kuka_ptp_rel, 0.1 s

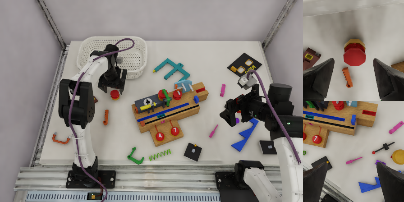R joints -3 44 56 -53 -31 -21, 213 -237 234, 66 48 -57, 56 -83 -6, 91. L joints -10 116 94 -55 -1 -3, 399 242 60, 21 -2 -98, -11 -99 0, 71. Camera -182 46 958, 50 1 -86, 1 -100 -1

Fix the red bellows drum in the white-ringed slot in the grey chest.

L: PTP_REL {A1 0.01, A2 0.12, A3 -0.04, A4 -0.01, A5 0.03, A6 0.00}
L: GRIP(72.0)
